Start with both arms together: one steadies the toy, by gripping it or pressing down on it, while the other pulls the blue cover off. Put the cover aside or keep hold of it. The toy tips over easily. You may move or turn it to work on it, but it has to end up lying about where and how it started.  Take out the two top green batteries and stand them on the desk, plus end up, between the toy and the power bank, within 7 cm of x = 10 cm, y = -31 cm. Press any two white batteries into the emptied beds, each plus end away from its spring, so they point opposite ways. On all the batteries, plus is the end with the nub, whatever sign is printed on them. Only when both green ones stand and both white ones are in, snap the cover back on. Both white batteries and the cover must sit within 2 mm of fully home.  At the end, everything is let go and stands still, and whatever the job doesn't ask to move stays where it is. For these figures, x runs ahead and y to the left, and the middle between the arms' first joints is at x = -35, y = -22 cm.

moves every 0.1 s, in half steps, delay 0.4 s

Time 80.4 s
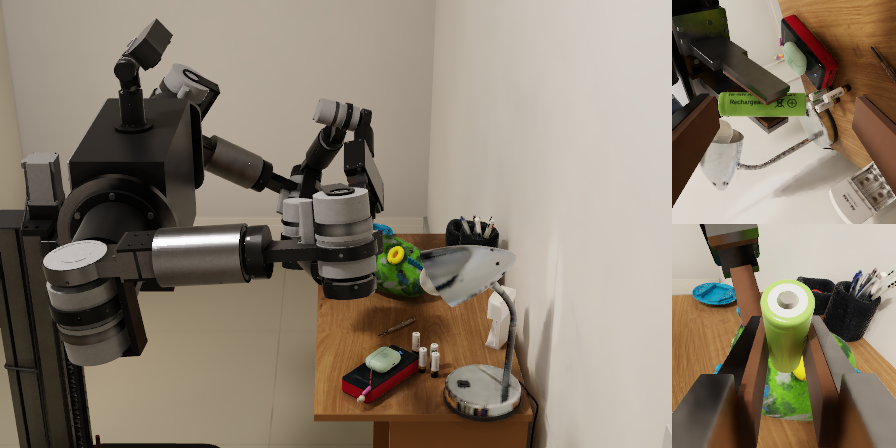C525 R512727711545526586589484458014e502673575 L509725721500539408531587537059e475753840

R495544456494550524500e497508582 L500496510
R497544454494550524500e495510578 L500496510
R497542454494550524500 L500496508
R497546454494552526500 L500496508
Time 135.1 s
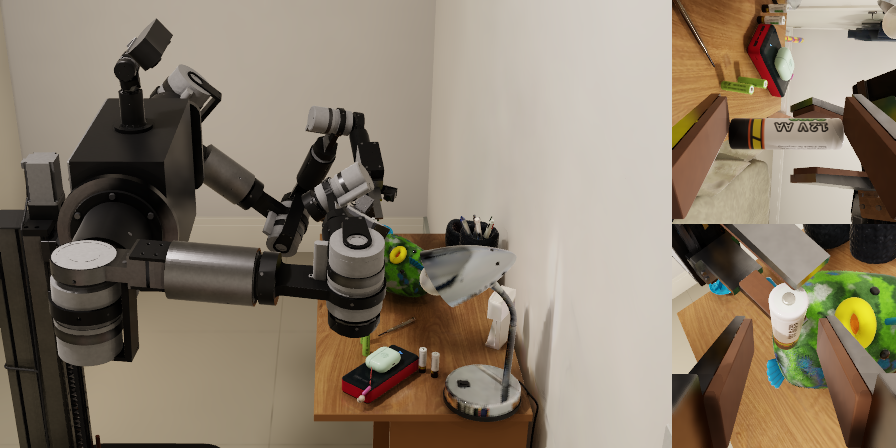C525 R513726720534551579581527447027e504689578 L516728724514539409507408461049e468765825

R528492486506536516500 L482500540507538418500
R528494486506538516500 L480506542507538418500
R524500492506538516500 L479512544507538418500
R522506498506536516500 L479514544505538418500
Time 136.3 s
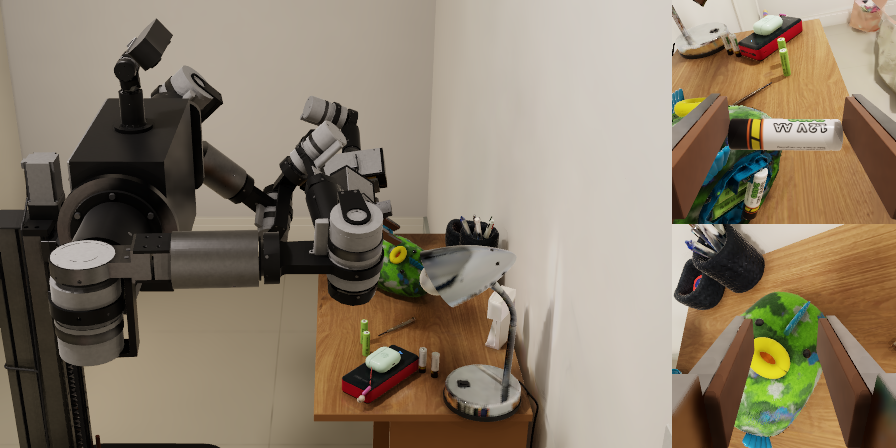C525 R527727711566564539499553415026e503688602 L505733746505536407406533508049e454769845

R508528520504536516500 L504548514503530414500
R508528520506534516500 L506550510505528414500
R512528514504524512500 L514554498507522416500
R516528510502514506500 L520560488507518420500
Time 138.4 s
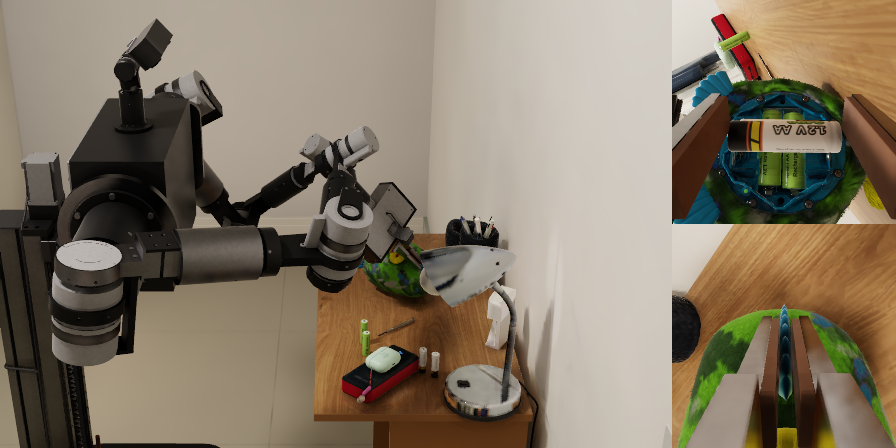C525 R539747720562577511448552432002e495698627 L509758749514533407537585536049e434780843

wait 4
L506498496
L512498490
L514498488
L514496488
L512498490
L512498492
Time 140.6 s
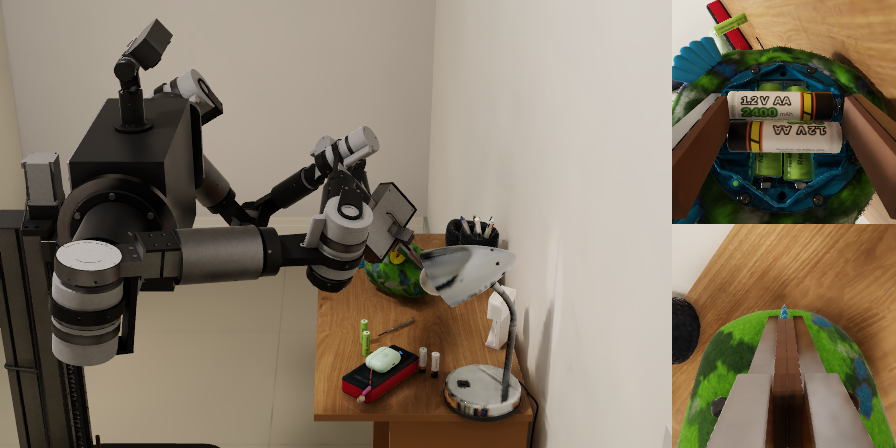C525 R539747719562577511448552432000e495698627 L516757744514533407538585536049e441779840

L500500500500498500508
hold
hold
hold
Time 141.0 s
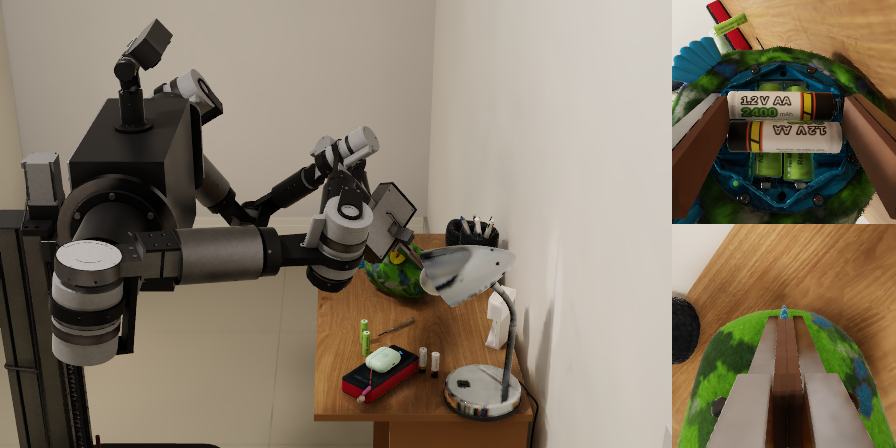C525 R539747719562577511448552432000e495698627 L516757744514534407538585536053e441779840

hold
hold
L484502512
L470502524
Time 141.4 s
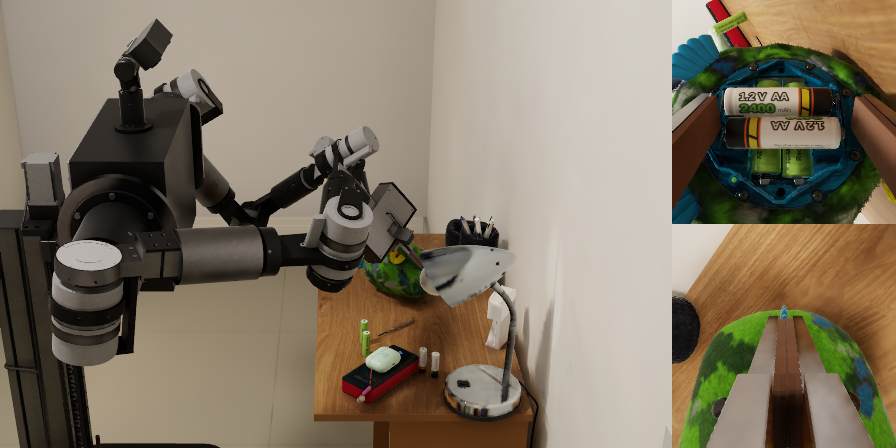C525 R539747719562577511448552432000e495698627 L516757744514533407538585536057e440779841

L470502526
L472502524
L484502514
L496502504
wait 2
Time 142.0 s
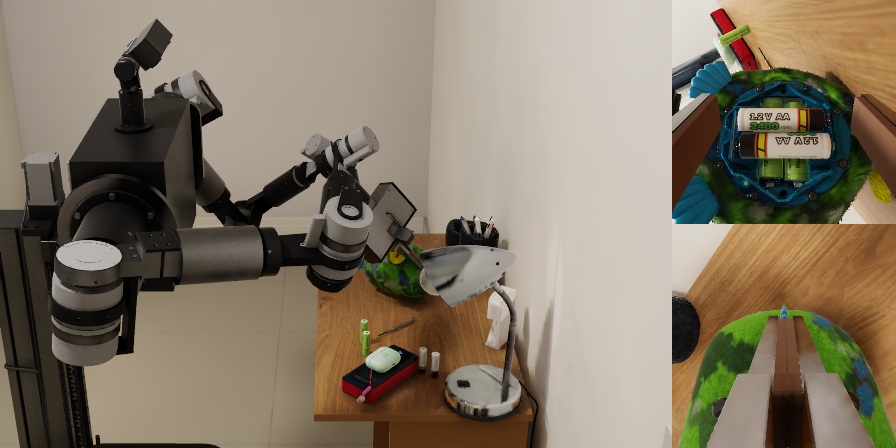C525 R539747719562577511448552432000e495698627 L510757749515533407537585536057e435780844

hold
L502490518498498502500
L506480538494494504500
L507466566492488508500
L509456588490484512500
L507460600486480516500
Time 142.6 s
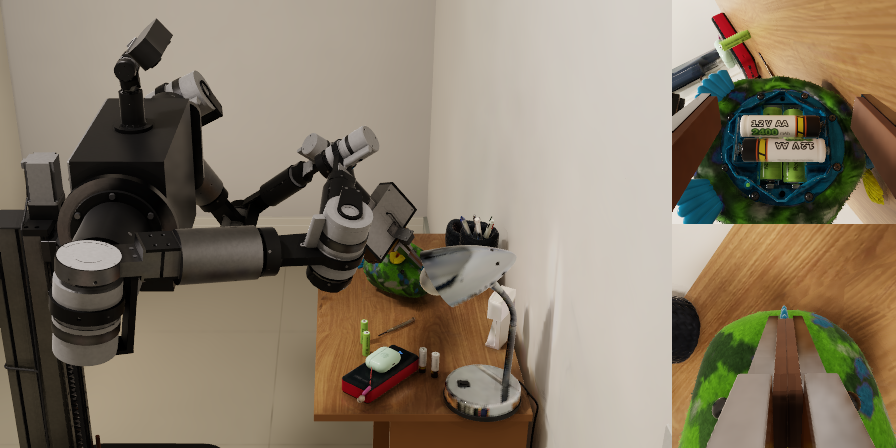C525 R539747719562577511448552432000e495698627 L509757751515533407537586536057e433780846

L501468608482476518500
R506500506500488500500 L495486614480472522500
R512500514500478500500 L489498616478468526500
R516500516500472500500 L485506614476468526500
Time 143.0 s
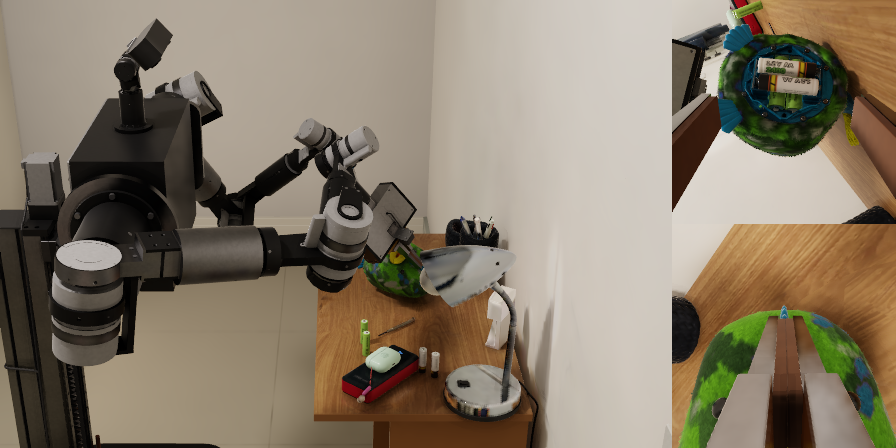C525 R539747719562577511448552432000e495698627 L511749766522527406527591533057e427778852

R518502518500468500500 L485514612476468526500
R516502518500468502500 L485536598482474520500e406494509
R516502520500466502500 L481554584488482514500e420494501
R512502516500474500500 L485546556494490508500
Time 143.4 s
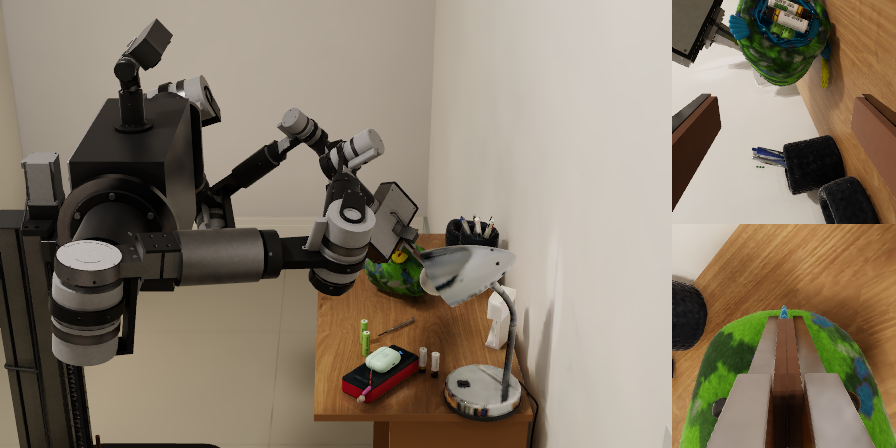C525 R541747722560577521459552425000e497699623 L509745795541515410502598518057e407778860

R508502512498480500500 L492532532496496504500
R504502506498488500500 L496516516
L500504502
hold
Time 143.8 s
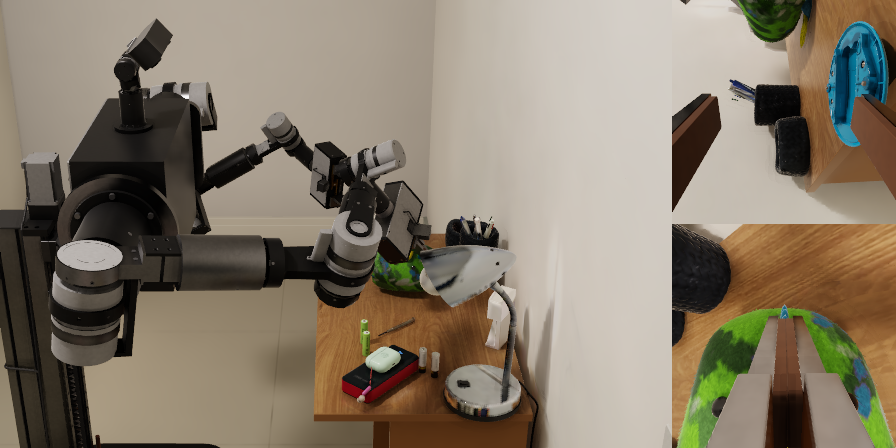C525 R544747727553577535478552418000e499700618 L506754813553512416489599507057e391777860

hold
L504520494500500500475
L508538490500500500475
L512544484500500500481
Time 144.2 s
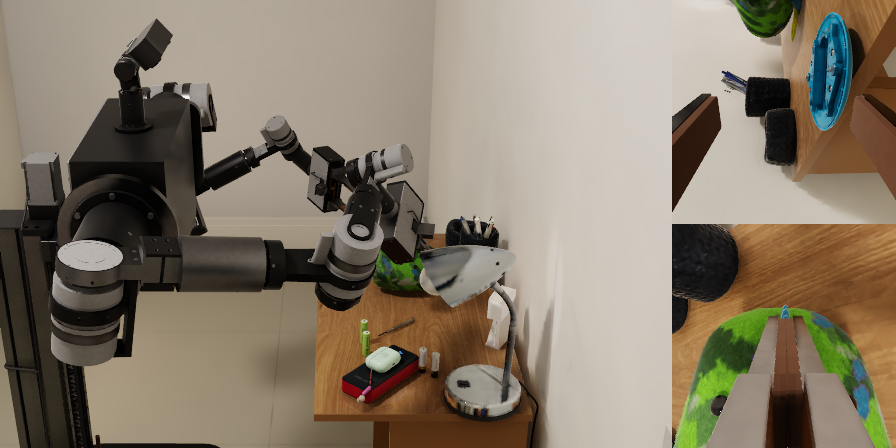C525 R545747728552577537482552416000e499701617 L505756815553511416488599506057e389778859

L514546478500500500487
L516530474500500500495
L518512472e518518470
L516506472e520518470
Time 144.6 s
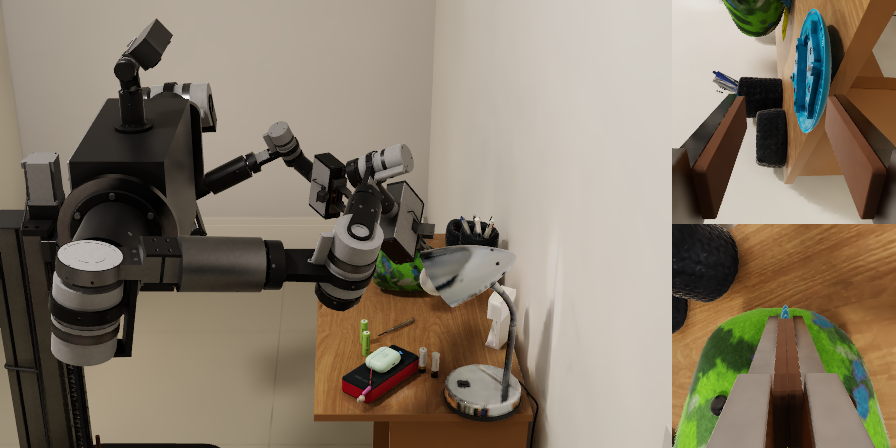C525 R545747728552577537482552416000e499701617 L507763813553511416488599506027e389780856

L516502474
L510500486500500502478
L502500496500500502478
L500502500500500500489
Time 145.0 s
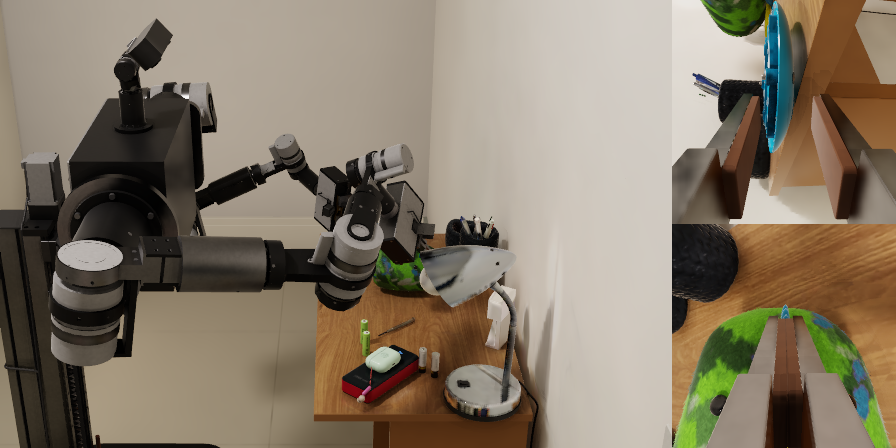C525 R545747728552577537482552416000e499701617 L510767808553512416488599506022e392782852

L500500500500500500489
L500500500500500500489
hold
hold
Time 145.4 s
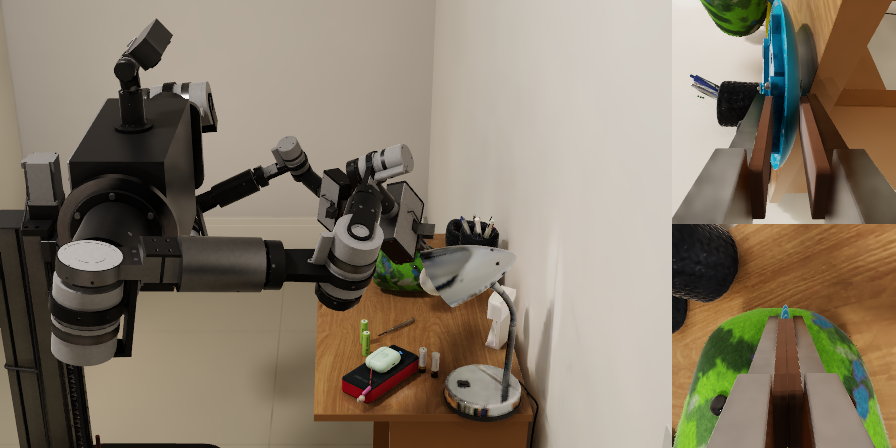C525 R545747728552577537482552416000e499701617 L512767805553511416488599506011e394783850

hold
hold
L500500500500500500514
L500500500500500500507
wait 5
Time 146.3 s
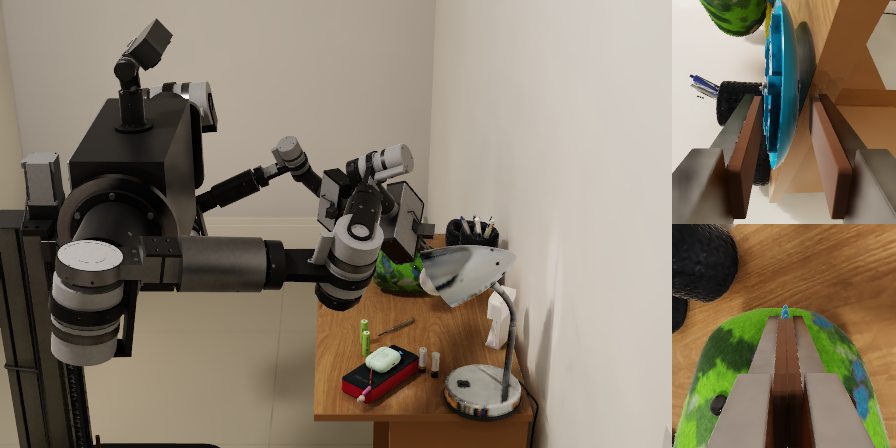C525 R545747728552577537482552416000e499701617 L512767805553512416488599506020e393784850

L498500502
L496500504
L498500502500500500482
L500500500500500500482
L500500500500500500494
L500500500500500500494
L500500500500500500494
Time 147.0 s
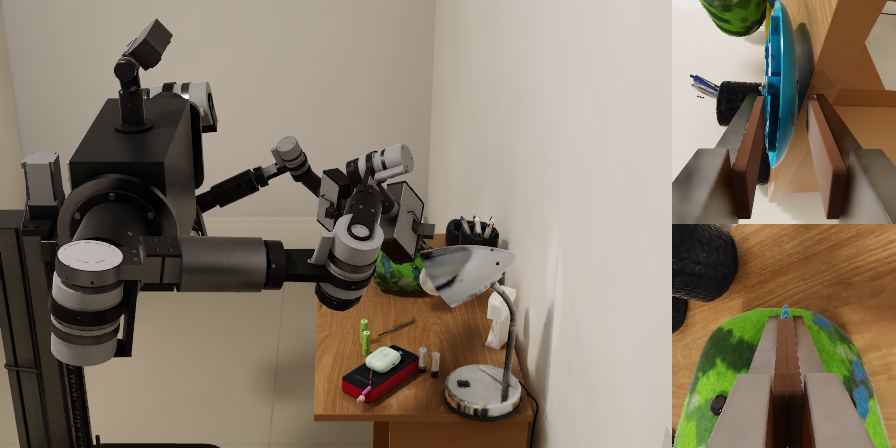C525 R545747728552577537482552416000e499701617 L511767805553511416488599506012e393783850

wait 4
L500480500
L500460500
L500450490498500506494
L500444480498502514494
L499452450494508538494
L499460420489510558494
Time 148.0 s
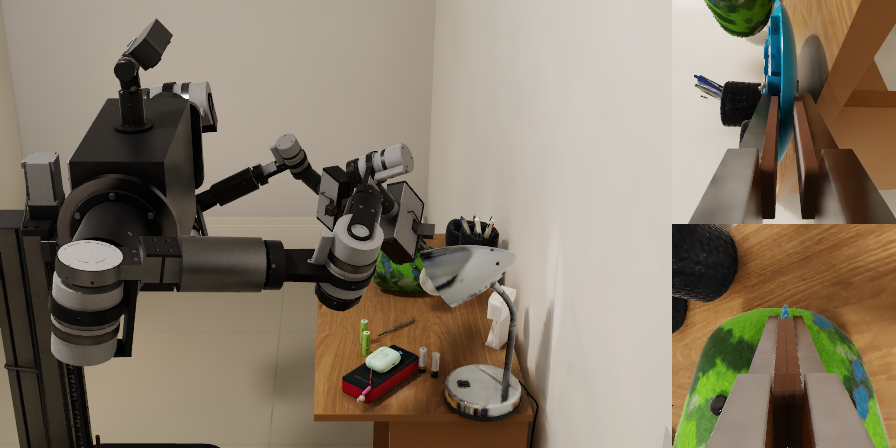C525 R545747728552577537482552416000e499701617 L511764805553512416488599506007e394783852

L495466412487512564494
L491470410487514570494
L485478416487514572494e596462527
L481486424485514570495
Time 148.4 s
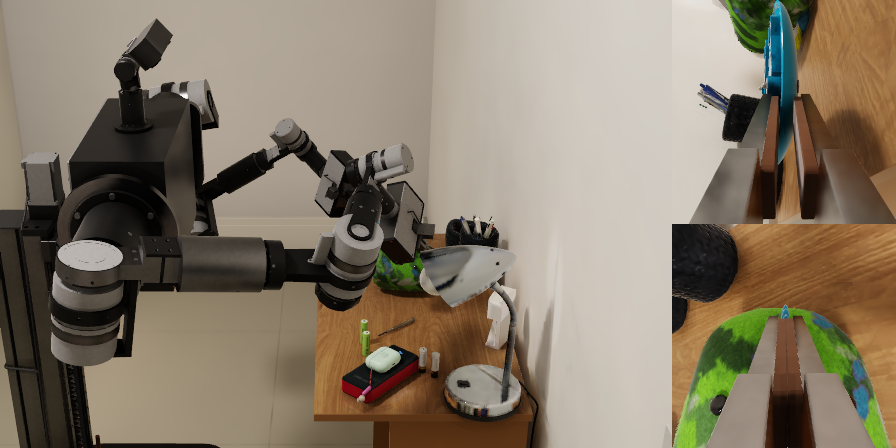C525 R545747728552577537482552416000e499701617 L511753796547519414465594502006e402778859

L477494428485514572495
L475498426487514572495
L487506422489512560495
L499514418489508550495
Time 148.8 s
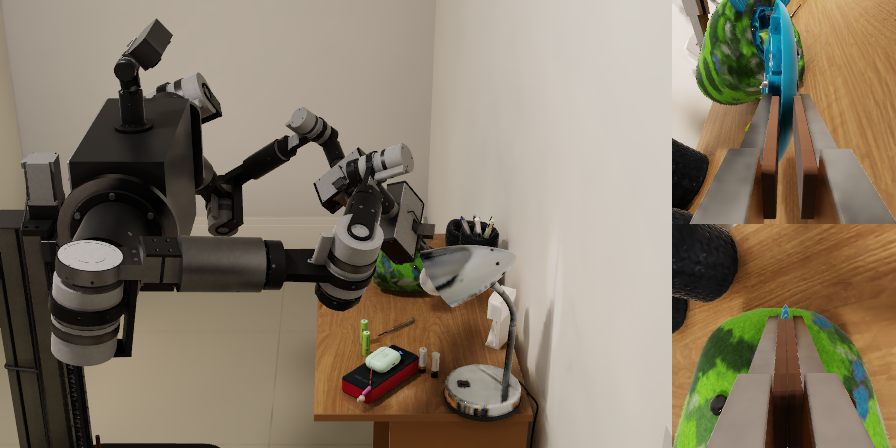C525 R545747728552577537482552416000e499701617 L507748775520529406416555499006e423771865

L503514438494506532495
L506510460496504514495
L504506480498502506495
L500502496
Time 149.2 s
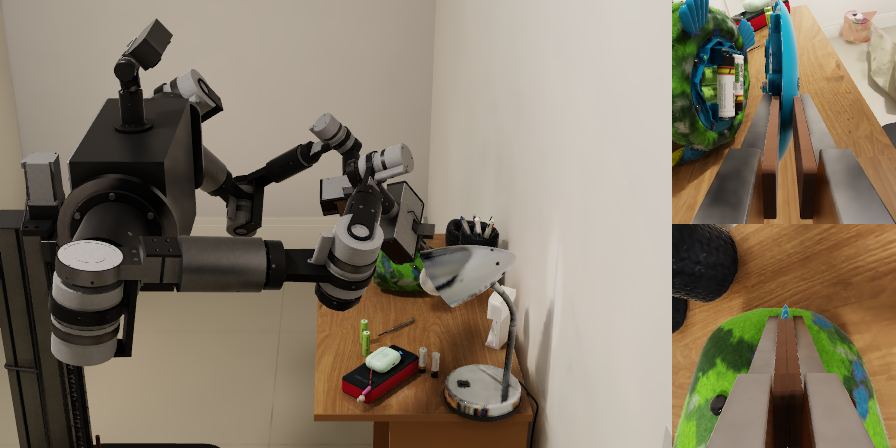C525 R545747728552577537482552416000e499701617 L504749760500525403401513504006e435770861

hold
hold
L512502498500510504495
L524506498500520506495
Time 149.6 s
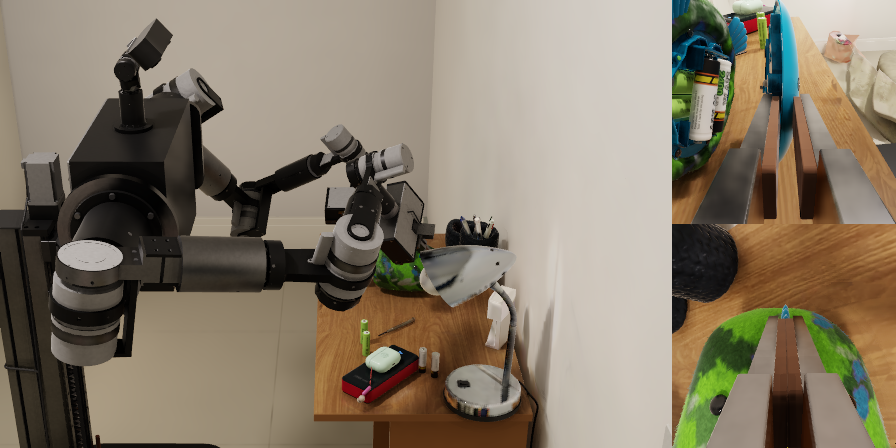C525 R545747728552577537482552416000e499701617 L505751753494523403400503506006e441771855

L536506498498526506495
L540510496498532506495
L536504494500524504495
L530496492500514502495
L516498496500508500495
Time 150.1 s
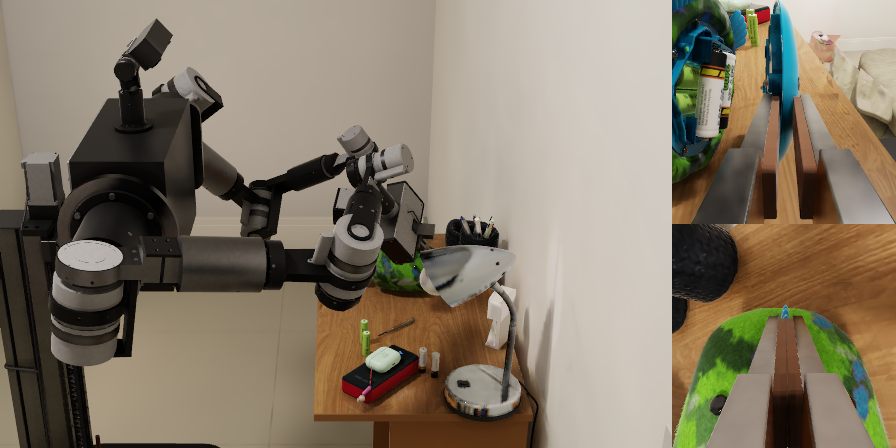C525 R545747728552577537482552416000e499701617 L508753753483522404402499517006e448769852

L504498498
hold
hold
hold
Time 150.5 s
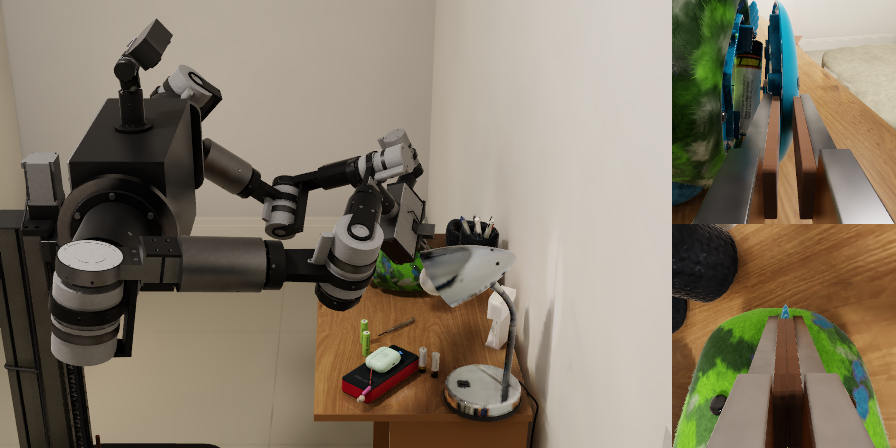C525 R545747728552577537482552416000e499701617 L515754752467521408406496533006e463763845

L502500500
L504500500
L504500498
hold
L504500500
L506500500
L506500498
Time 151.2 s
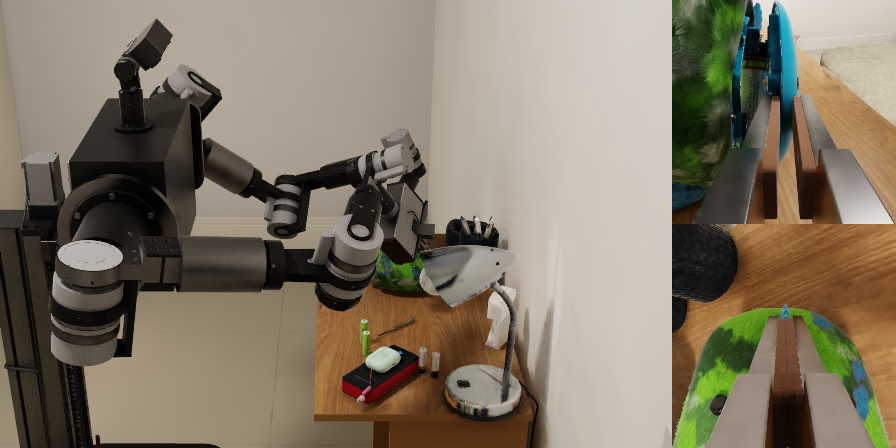C525 R545747728552577537482552416000e499701617 L515754751467521408406496533006e464762844

L504500498
L504500498
L504500498
L504500500
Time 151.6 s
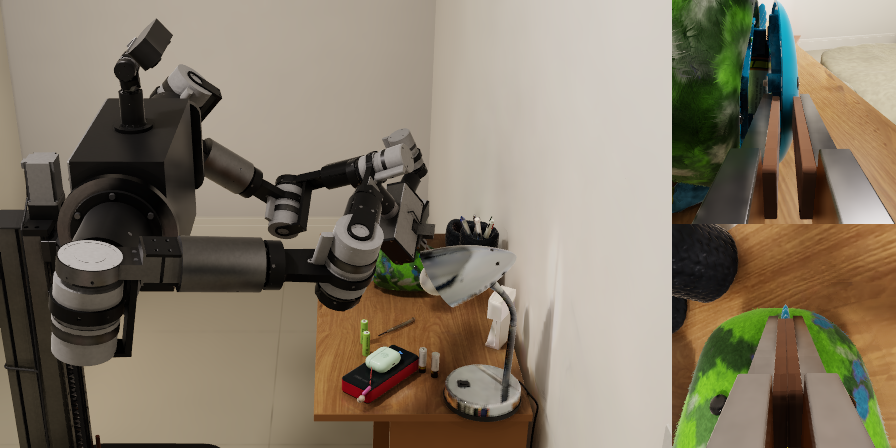C525 R545747728552577537482552416000e499701617 L516754751467521408406496533006e465761844

L504498500
L504498498
L506500498498498500495
L506500498
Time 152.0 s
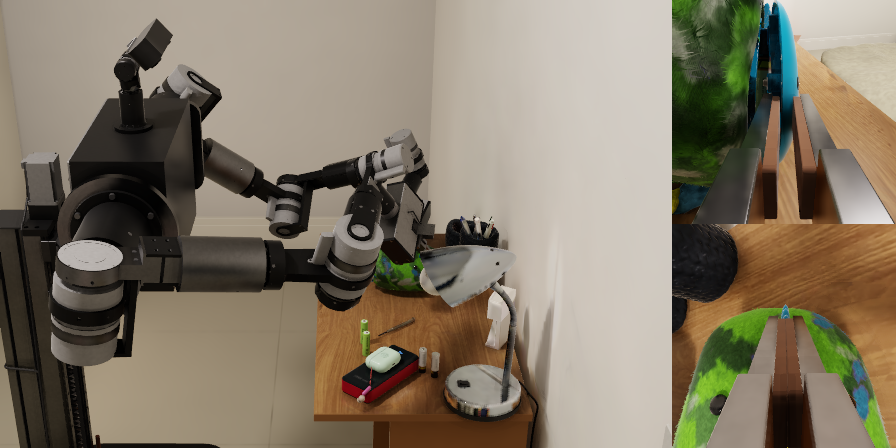C525 R545747728552577537482552416000e499701617 L517754751466521408406496533006e465761843

hold
L504500500500496500495
L506498498500492500495
L506498498500492500495
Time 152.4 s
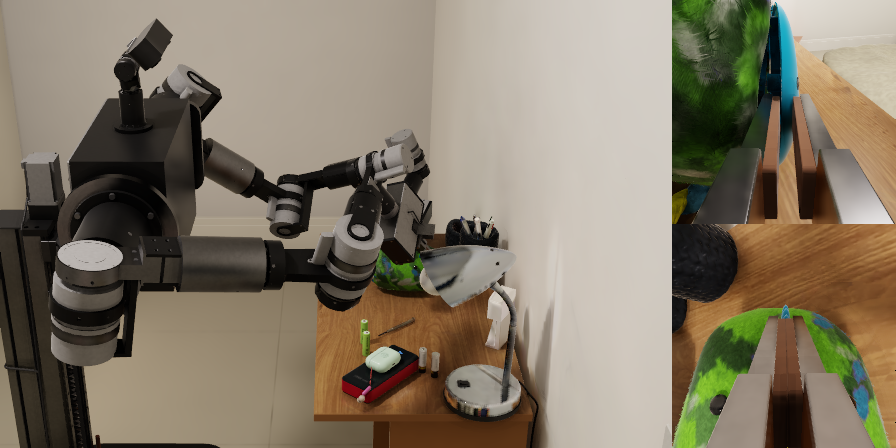C525 R545747728552577537482552416000e499701617 L518754751467521408406496533006e465761843

L504500500
hold
hold
hold
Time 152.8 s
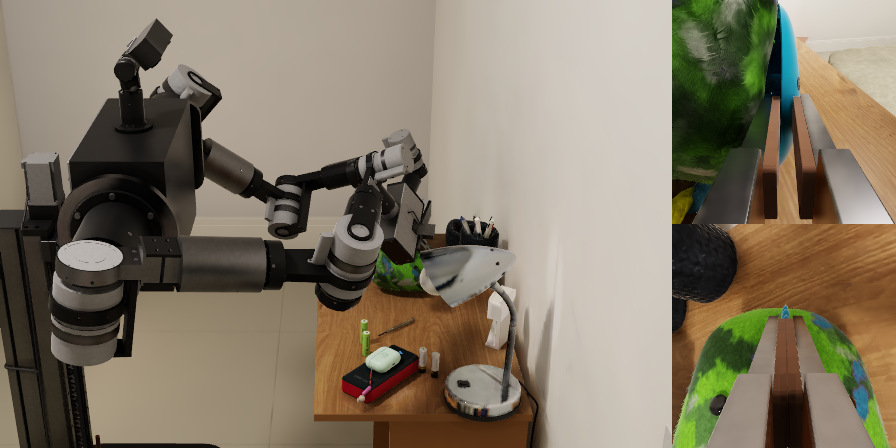C525 R545747727552577536482551416000e499701617 L518754750470521407405497530006e464762843

hold
L502500500500498500509
hold
L500500500500500500514
hold
L502500502500500500495
R498498504 L502500502500500500492
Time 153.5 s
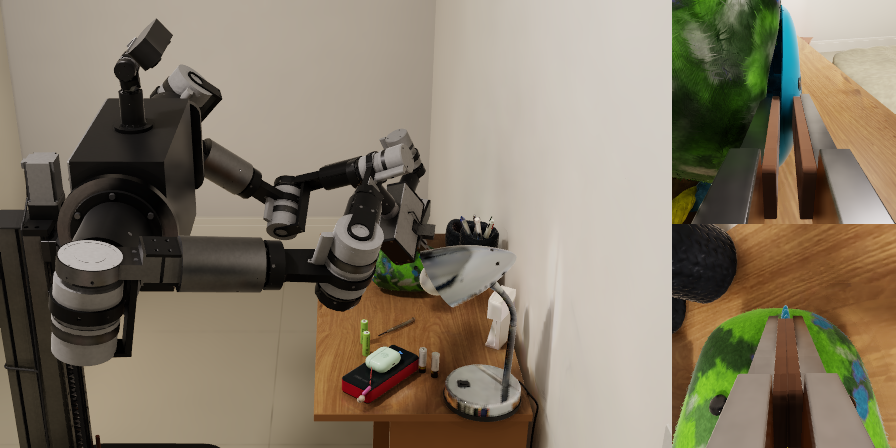C525 R545747727552577536482551416000e499701617 L519754750472521406404497528006e464762844

L504498508
L506496516
L506496518
L504496518500496500500
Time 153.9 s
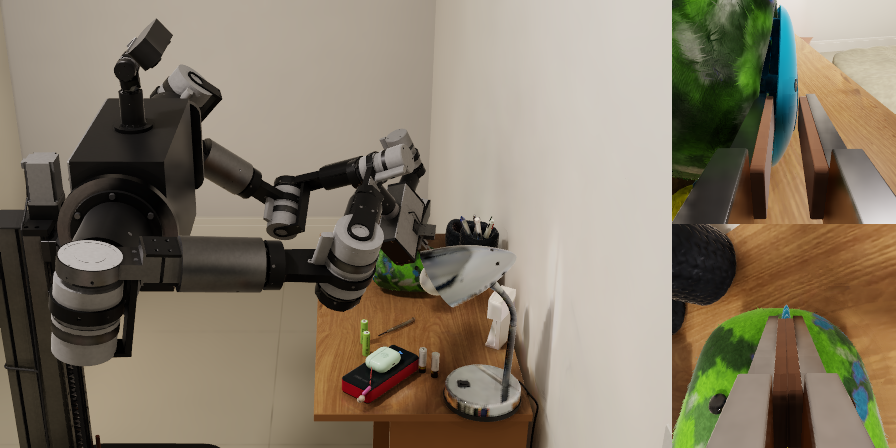C525 R545747727552577536482551416000e499701617 L519754750472521406404497529008e464762844

L500496534498484490519
L497496550494474482519
L495500548494476484507
L494502540496480486500
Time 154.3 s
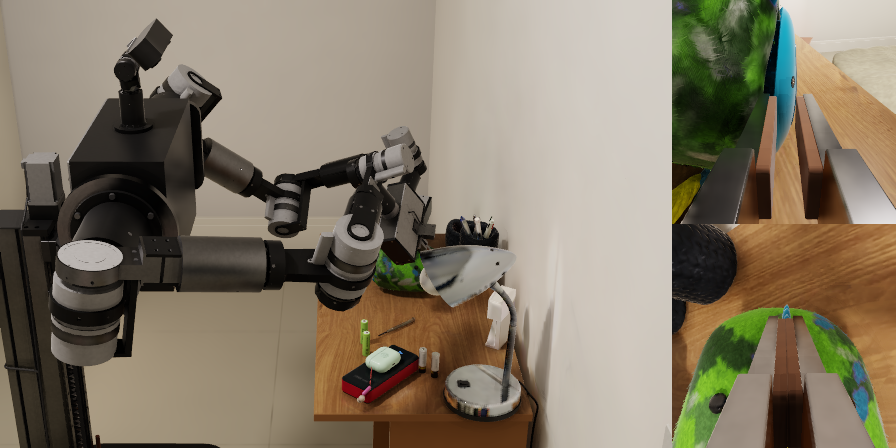C525 R545747727552577536482551416000e499701617 L520753753472521406404497528008e462762846

L496502522500490492500
L498502506
hold
hold
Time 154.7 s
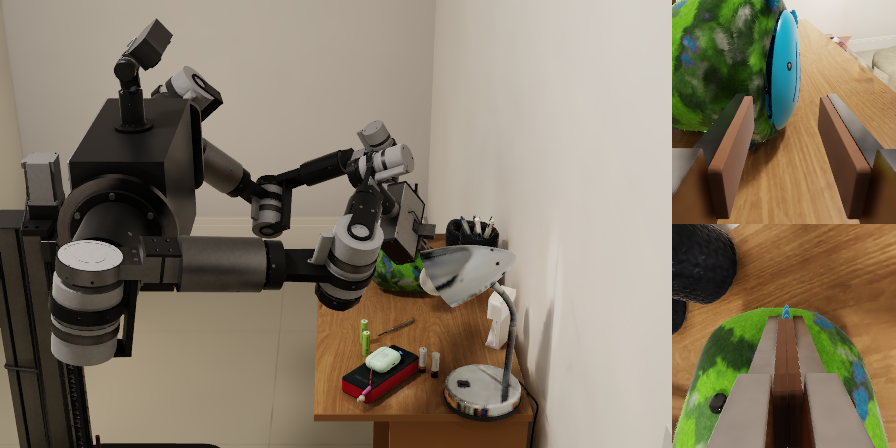C525 R545747727552577536482551416000e499701617 L519751762491519402401510511029e451766854

hold
R498500500502500500536
R500500500502500500536
R502500500500502500517
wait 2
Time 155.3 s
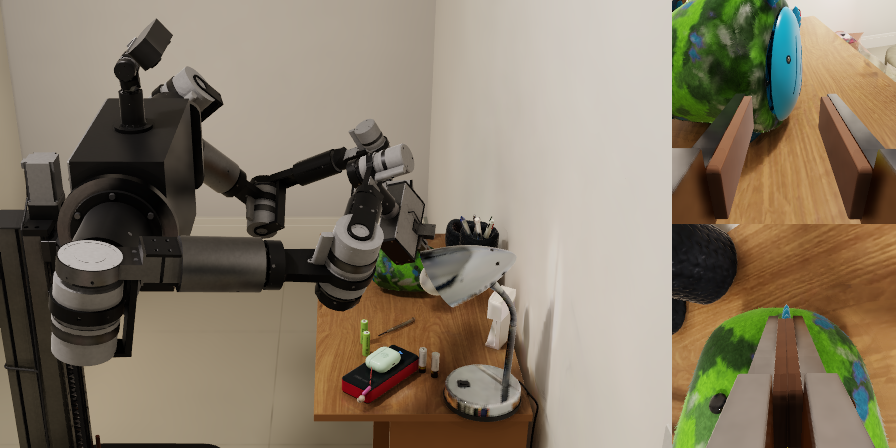C525 R545747728551577537482552416019e499701617 L519752764494520402401512508029e448767856

hold
R492488494 L500490506500500500506
R484474488 L500480514500500500506
R472454480 L500464524500500500513
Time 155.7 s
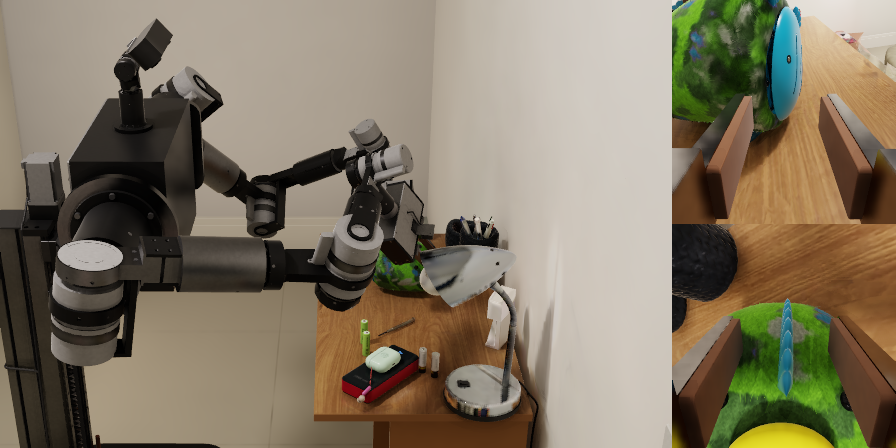C525 R545747728552577537482552416036e499700617 L519752764494520402401512508029e448767856

R460440472 L500452530500500500511
R460440472 L502452530500500500507
R462442472 L502456530
R472458480 L502468522
R484474488 L500478514
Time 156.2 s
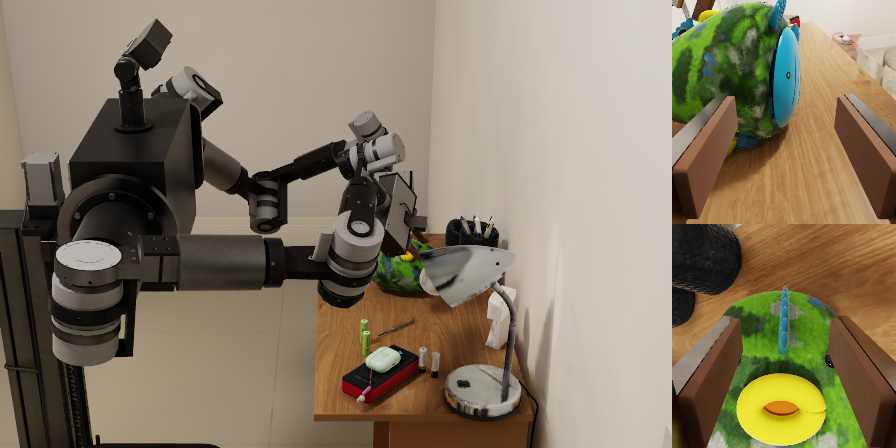C525 R540740724551578537482552416036e500697614 L519746768494520402401511509044e449765858

R492486494 L500488508
R498496500
hold
hold
